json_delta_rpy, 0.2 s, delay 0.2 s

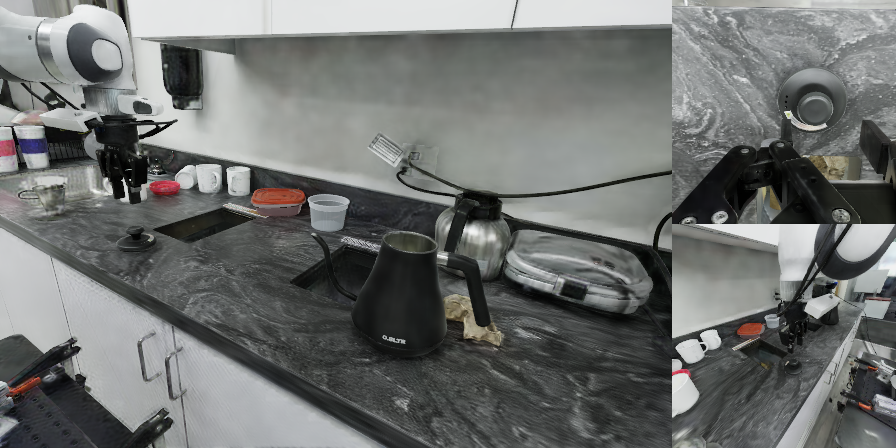R 389 245 121, -1 -1 -100, -2 100 -1, 54. Camera 13 -492 352, 81 47 -35, 52 -85 6

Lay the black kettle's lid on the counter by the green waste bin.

{"arm": {"grip": 0.62}}
